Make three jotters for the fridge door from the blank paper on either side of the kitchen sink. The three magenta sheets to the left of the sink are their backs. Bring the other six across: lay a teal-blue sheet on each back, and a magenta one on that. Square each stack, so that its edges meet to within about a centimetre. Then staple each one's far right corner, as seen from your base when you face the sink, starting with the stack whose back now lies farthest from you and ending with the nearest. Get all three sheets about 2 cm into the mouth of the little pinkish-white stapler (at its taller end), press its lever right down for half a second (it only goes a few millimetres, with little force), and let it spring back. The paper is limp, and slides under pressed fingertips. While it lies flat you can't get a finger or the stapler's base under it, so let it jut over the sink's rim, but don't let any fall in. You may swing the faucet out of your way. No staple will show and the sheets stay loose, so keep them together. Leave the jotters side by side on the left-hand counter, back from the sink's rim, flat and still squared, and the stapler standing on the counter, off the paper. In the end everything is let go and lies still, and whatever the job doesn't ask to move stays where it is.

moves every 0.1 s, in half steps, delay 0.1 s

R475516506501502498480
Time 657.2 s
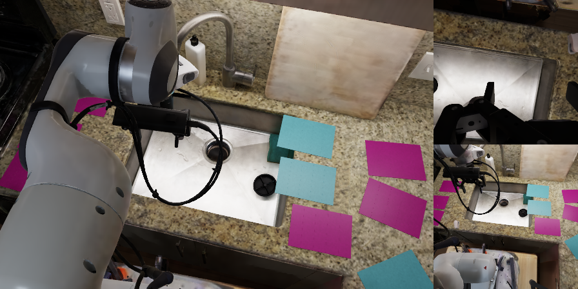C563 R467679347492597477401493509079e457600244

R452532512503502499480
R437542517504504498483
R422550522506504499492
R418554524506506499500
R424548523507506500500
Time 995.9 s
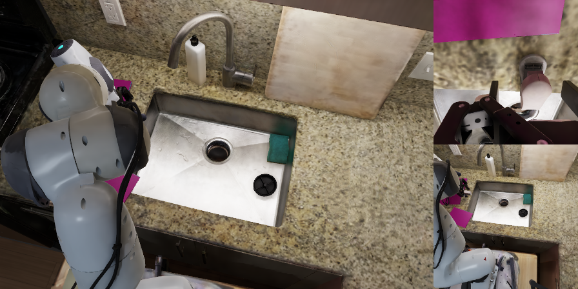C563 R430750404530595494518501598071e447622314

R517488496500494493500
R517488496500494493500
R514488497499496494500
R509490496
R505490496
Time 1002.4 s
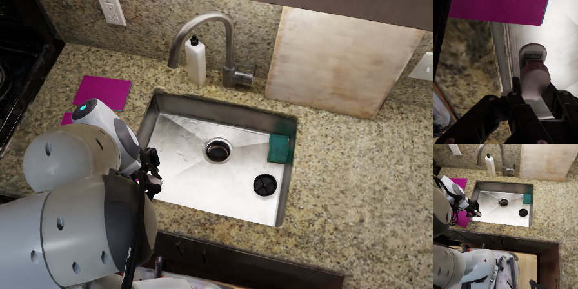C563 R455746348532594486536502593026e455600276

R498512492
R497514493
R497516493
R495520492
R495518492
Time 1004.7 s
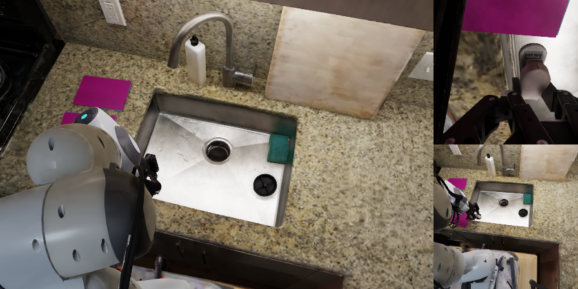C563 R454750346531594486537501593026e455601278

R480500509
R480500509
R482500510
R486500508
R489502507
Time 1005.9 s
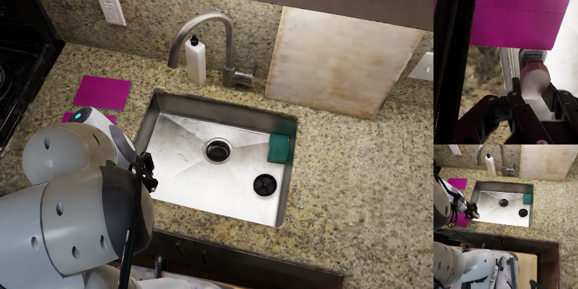C563 R450750348531594488537500593026e454601279

R502500497
R504498498
R504496498
R504496498
hold
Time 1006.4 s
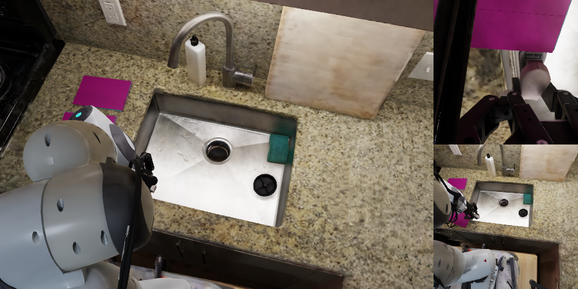C563 R450751348531594486538501593026e454602280

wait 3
R498496499
R494496501
R492496502
R488496504
R487496506
R486498508
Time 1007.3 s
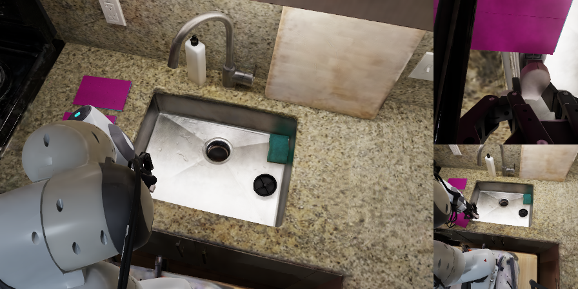C563 R449750348531594486538501593026e454602280

R486498508
R484500506
R487502506
R491504504
R493504503
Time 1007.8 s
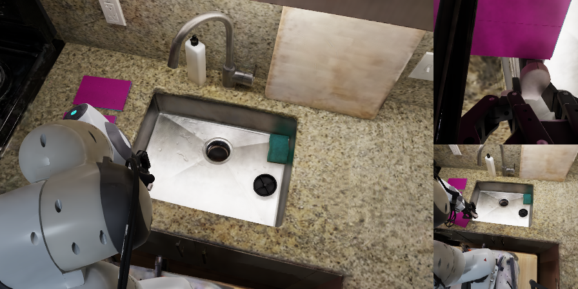C563 R448750349531594487537501593026e454602280

R494506501
R494506501
R494506501
R494506501
R496506502
R499504502
hold
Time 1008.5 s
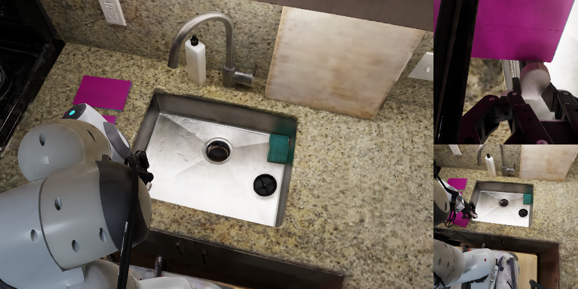C563 R447750349531594486537501593026e453602281

hold
hold
hold
hold
hold
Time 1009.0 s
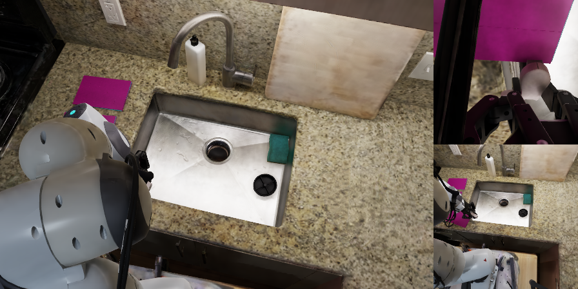C563 R447750349531594486538501593026e453602281

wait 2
R494498501
R491498504
R487498506501502498490
R486500508
R484500506
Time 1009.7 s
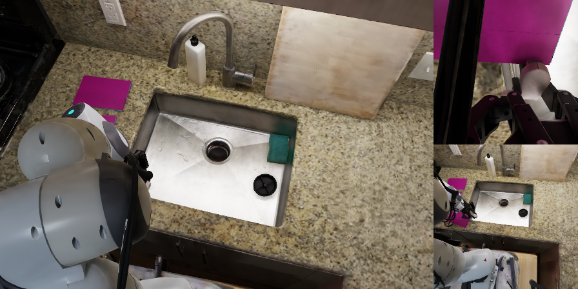C563 R446750349531594486538501593026e453602281

R483502508
R487504506
R489504502
R493504500
R494502498
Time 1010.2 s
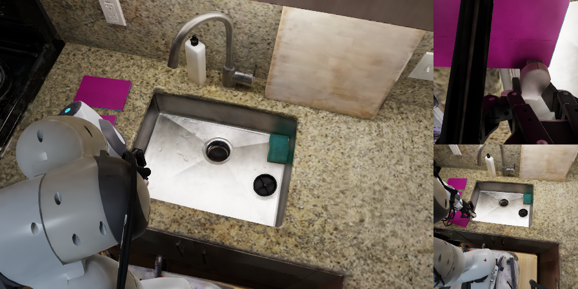C563 R444750351532594487538500592026e453602282

R494502498
R494502498
R494502498
R496502500
hold
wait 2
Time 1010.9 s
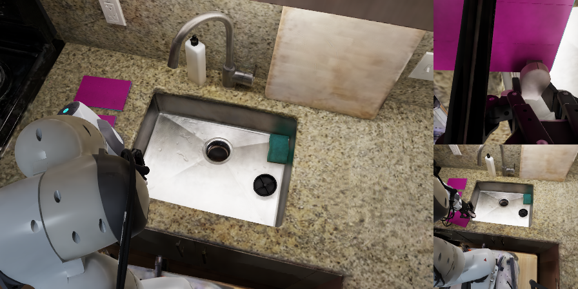C563 R443750350532594486538501592026e452603283

hold
hold
hold
hold
hold
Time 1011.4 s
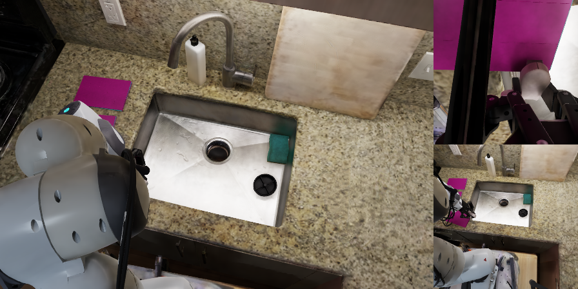C563 R443750350532594486539501592026e452603283

hold
R500488500
R500476500
R500466500
R501456498
R501460498
R502470497
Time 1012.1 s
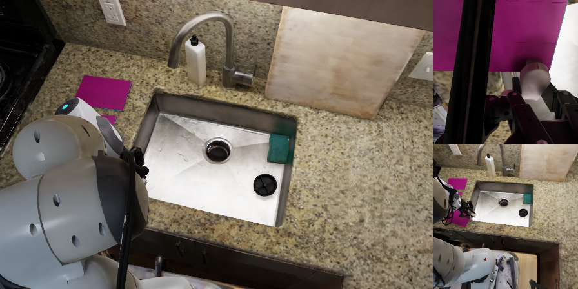C563 R443748351532594485540501592026e452602282

R503480495
R504486493
R490490501499494502490
R475490506499488502490
R461492513502486501490
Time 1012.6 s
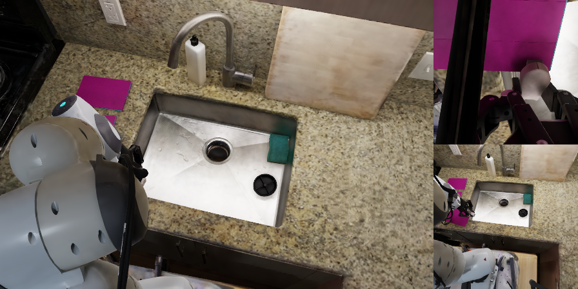C563 R442746351532594486539501592026e452602280

R452494517500484500490
R447498521500484500490
R447502523498484499490
R449506525498484499490
R450508527498484499490
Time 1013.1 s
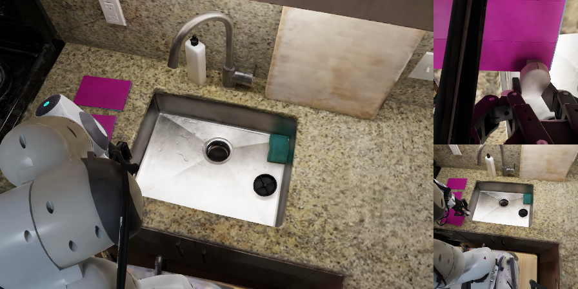C563 R434744354532594490531500595026e451602281

R452510527498484499490
R457510527498484499490
R466508524498486499490
R474510522499488497490
R481510519499488497490
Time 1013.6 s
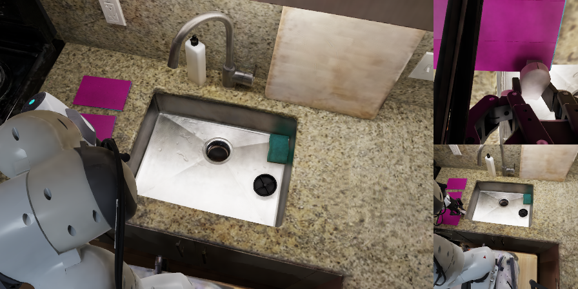C563 R425745357532594491525501597026e448604285

R482512517499490497490
R488510516500490496490
R491514514500492496490
R494518513500492496490
R495520511500494496490
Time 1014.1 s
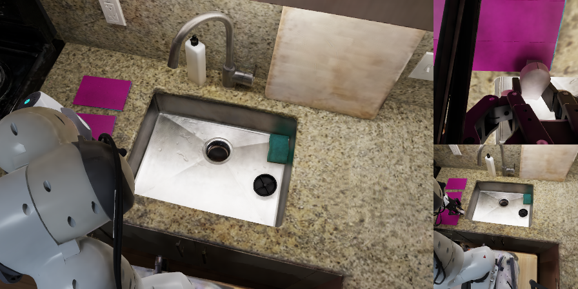C563 R422746358532594491522502598026e447605287

R497518512502494497490
R497512512
R499508513
R497506512
R498506511
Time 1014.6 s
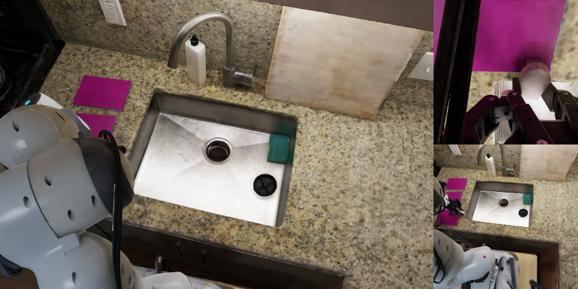C563 R422748358532594491521502598026e447606289

R498506511
R499506509
R498506506
R498504506
R500504504
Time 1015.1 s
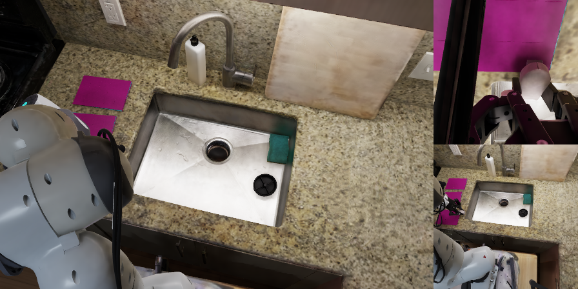C563 R422748359534594493519501598026e446606290

R500504504
R500504504
R501504503
R501504503
R501504503
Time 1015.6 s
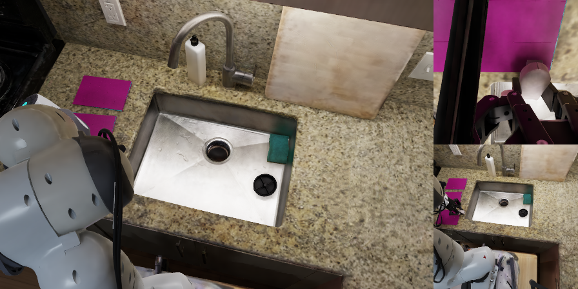C563 R422748359534594493519500598026e446606290

R501504503500502500516
R501504503500502500516
R501504503500500500516
R503502499498500499510
hold
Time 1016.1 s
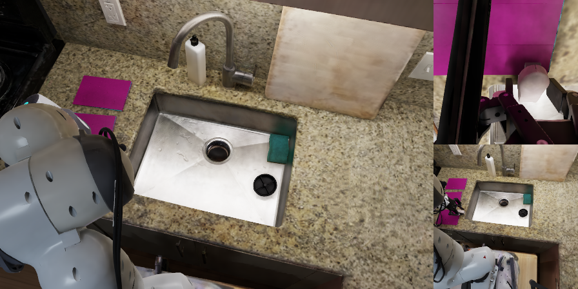C563 R421749360533594493520500598041e446606290

R502494497
R502494497
R502494497
R503494495
R503494495
R503494495
R502494497
R500468496501500503500
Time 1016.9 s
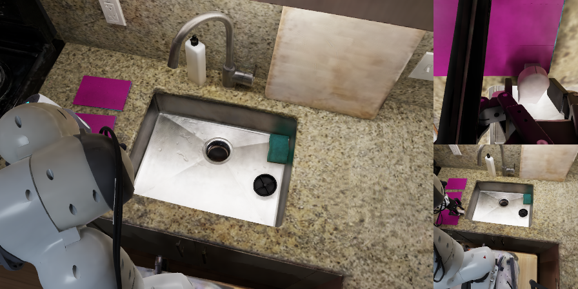C563 R422750360534594493520501598042e446606291

R499444497502498508500
R489436498501498513500
R480436494501498517500
R473458490501498517500
R471480486500498514500
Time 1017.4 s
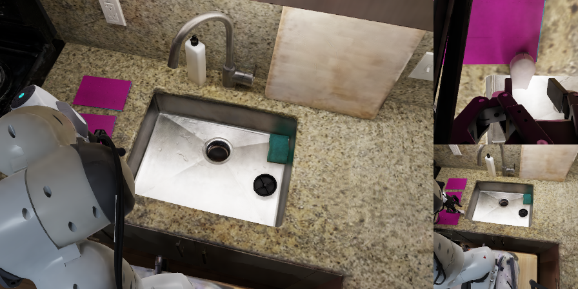C563 R420741362530595495519499598042e448604286

R475498484499500513500
R474506486499500513500
R476508489499500513500
R481508493500500512470
R485508493501500510470
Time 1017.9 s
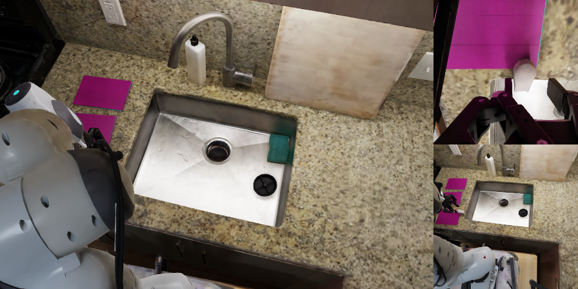C563 R416739361526596495519500598041e448603283

R490508494499500509472
R491508492499500509481
R493508493499500509490
R493508493499500509500
R496506495500500507500
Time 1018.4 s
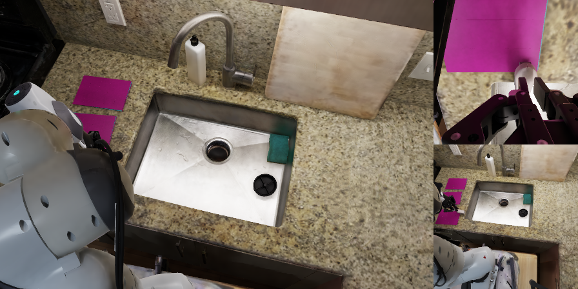C563 R415739361524597495519500598011e448603283

hold
hold
R501496498
R500496500
hold
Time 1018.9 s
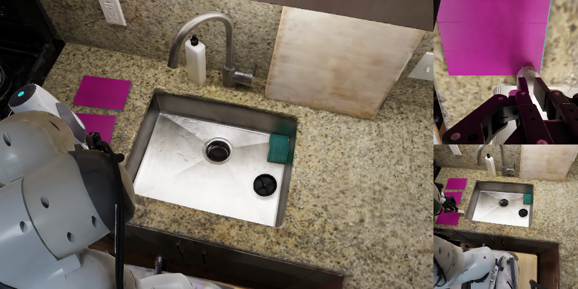C563 R414740361522598495519500598011e448603282

hold
R498506499
R498514499
R498516499
R499516502
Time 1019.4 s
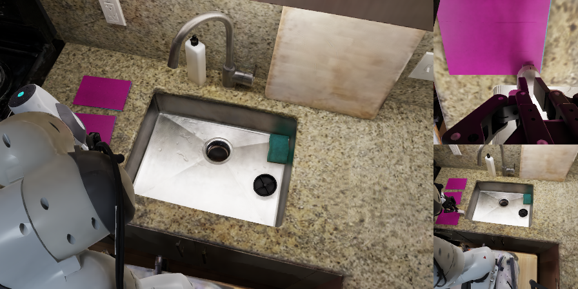C563 R414740360521598496519500598011e448603282

R498512503
R500510504
R498510506
R498510506
R498510506
R498508506
R498506506
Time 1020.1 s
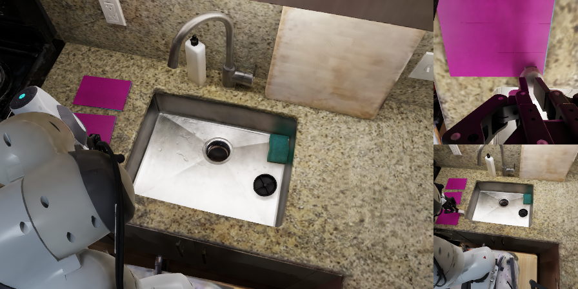C563 R414741360521598495519501598011e448603282

R500502507
R501502506
R501502506
R501502503
hold
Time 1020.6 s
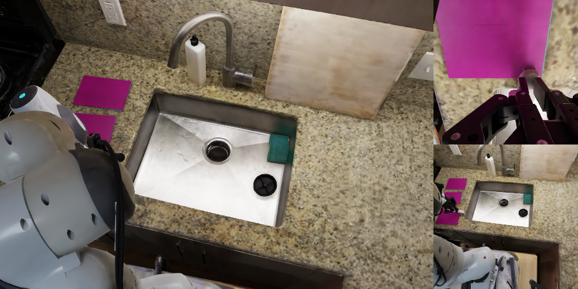C563 R414741360521598496519500598011e448603283

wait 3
R502500497
R502500497
R502500497
R502500497
R502500497
R502500497
R502500497
R502500497
R502500497
R497516493498500499500
R492528490496500500500
R490538489
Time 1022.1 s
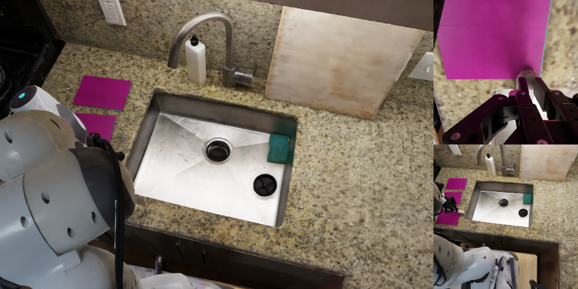C563 R414742361522598496519500598011e448603284

R489542488494500498500
R485548486493500500500
R484554485493500500500
R482558484492500502500
R480564483492500502500
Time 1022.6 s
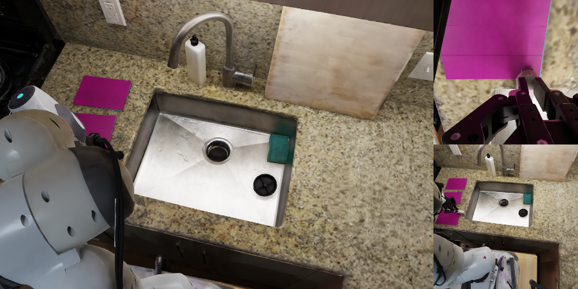C563 R414742361523597496519500598011e448604284

R478570482491500504500
R477574481491500504500
R477574481491502504500
R477572481491502504500
R478572482491500504500
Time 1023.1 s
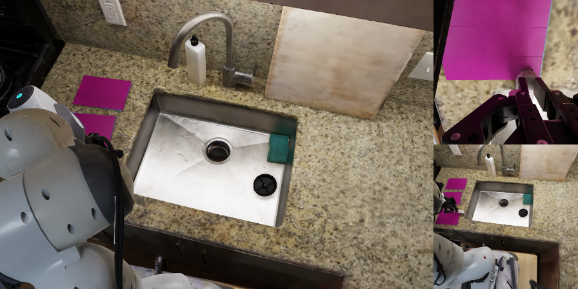C563 R414742361523597495519500598011e447604285

R478572482491500504500
R478572482491500504500
R478572482492500505500
R480572480492500505500
R480572480492500505500
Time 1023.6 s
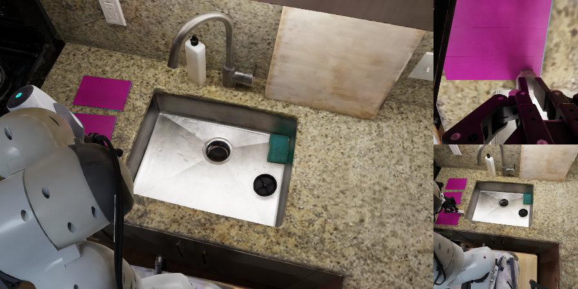C563 R414742361524597495519501598011e447604285

R480570480492500505500
R480570480492500505500
R478576479491500506500
R476582478490502505500
R474588477490502505500
R473594476490502505500
R473592476490500505500
R474590474490500505500
R476588475490500505500
R476588475490500505500
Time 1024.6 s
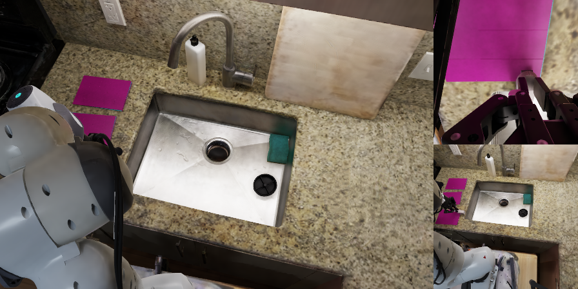C563 R413743361524597495519501598011e447604286

R476588475490500505500
R476588475491502506500
R476588475491502506500
R476588475491502506500
R476588475491500506500
R476588475490500508500
R476588475490500508500
R500500500500500500500
hold
R498502499
R496510500
R496508500
R496508500
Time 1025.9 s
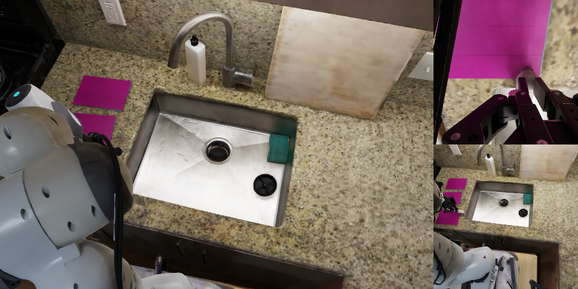C563 R414742361526597494519501598011e447604286

R496508500
R499492494503500507500
R502478489504498509500
R501470491504498509540
R499464494504498509540
R497466498504498509540
R496470500504498509540
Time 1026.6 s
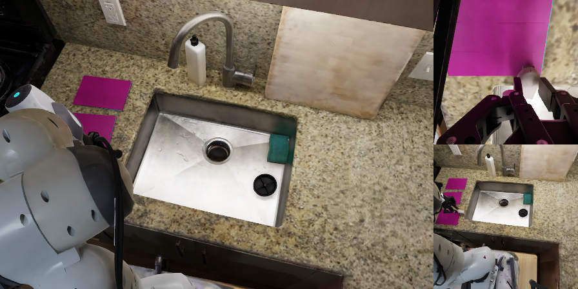C563 R414741361525597495519500598026e447604284

R496476500502498508540
R495480497502498508531
R495480497501498510523
R495480497501498510515
R497482501502498508506
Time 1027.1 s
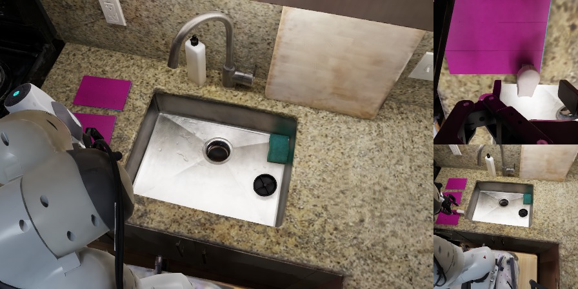C563 R414739360524597495519501598068e448603283

R499486502
R500494500
hold
R500504500
R499506502
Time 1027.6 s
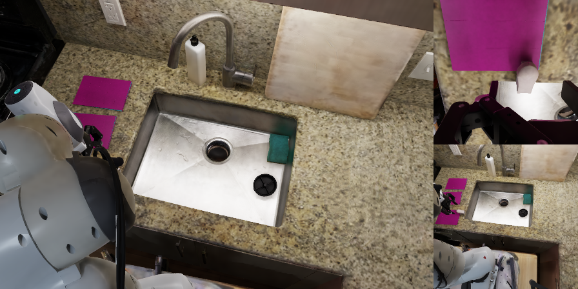C563 R414737360521598496518500598071e449602279

R498504503
R498504503
R496502502
R496502502
R496502502
R496502502
R496502502
R496502502
R496502502
R496502502
R496500502
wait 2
